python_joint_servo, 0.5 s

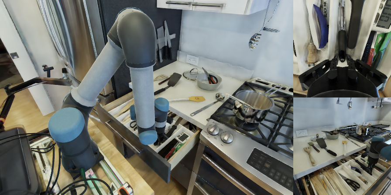R joints -212 -49 137 -174 -89 -41, 390 -80 -131, -5 6 -100, 16 -99 -7, 28. Camera -68 -505 632, 55 60 -58, 72 -69 -3
arm.servo_j([-3.707, -0.851, 2.394, -3.039, -1.546, -0.724])
arm.gripper.move(0.028)

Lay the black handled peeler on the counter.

arm.servo_j([-3.708, -0.856, 2.389, -3.027, -1.541, -0.726])
arm.gripper.move(0.010)
